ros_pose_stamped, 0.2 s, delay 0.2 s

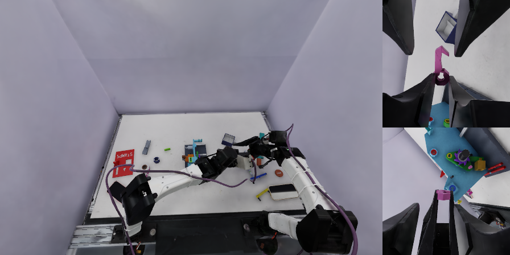R 311 -198 223, 52 60 -61, -68 -15 -72, 46. L 307 -151 206, 62 -62 -49, -70 -15 -70, 20. Camera -55 41 878, 62 -2 -79, -4 -100 0
right_pose: {position: {x: 0.3115, y: -0.1981, z: 0.2230}, orientation: {x: -0.756, y: 0.484, z: -0.062, w: 0.437}}
right_gripper: {position: 0.0459}
left_pose: {position: {x: 0.3073, y: -0.1512, z: 0.2064}, orientation: {x: -0.563, y: 0.652, z: -0.506, w: 0.037}}
left_gripper: {position: 0.0200}

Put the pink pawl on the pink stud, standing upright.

right_pose: {position: {x: 0.3140, y: -0.1949, z: 0.2096}, orientation: {x: -0.753, y: 0.498, z: -0.059, w: 0.426}}
left_gripper: {position: 0.0083}
